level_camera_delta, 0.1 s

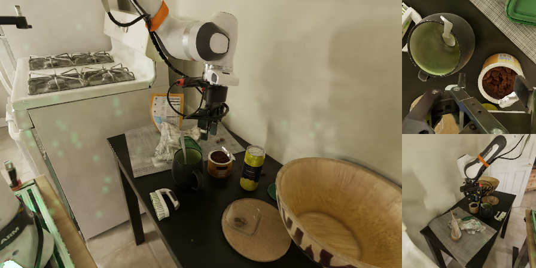R 40 369 579, -9 97 -22, 47 24 85, 64. Camera 512, 2 53 85, 100 -4 0

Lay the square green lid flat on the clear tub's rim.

R492532550497504507499
